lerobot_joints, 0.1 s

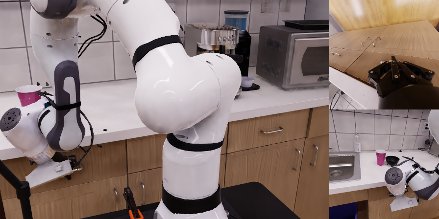R joints 35 45 -5 -117 -77 150 106, 519 214 55, 42 -39 -82, 15 92 -35, 0. Camera -532 246 666, 88 -32 -35, -34 -94 0
{"j1.pos": 35.1, "j2.pos": 44.8, "j3.pos": -5.3, "j4.pos": -116.9, "j5.pos": -76.8, "j6.pos": 149.6, "j7.pos": 105.7, "grip.pos": 0}

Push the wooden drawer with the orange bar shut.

{"j1.pos": 34.8, "j2.pos": 45.9, "j3.pos": -5.5, "j4.pos": -114.5, "j5.pos": -75.5, "j6.pos": 148.3, "j7.pos": 102.9, "grip.pos": 1}
